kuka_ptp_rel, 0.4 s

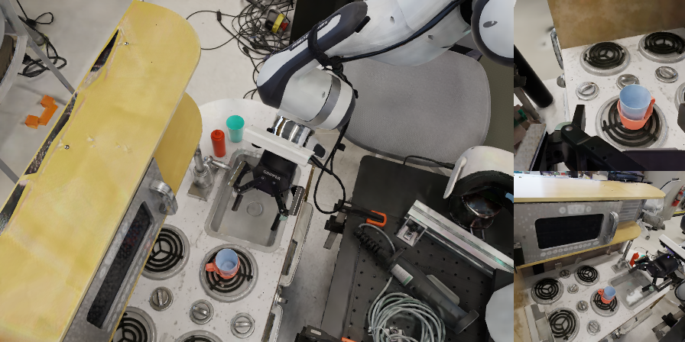R joints -45 49 21 -112 47 121 35, 526 -29 231, 12 87 -47, 98 -17 -5, 88. Camera 397 305 1090, 16 -46 -88, -94 -34 0

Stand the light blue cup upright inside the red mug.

END
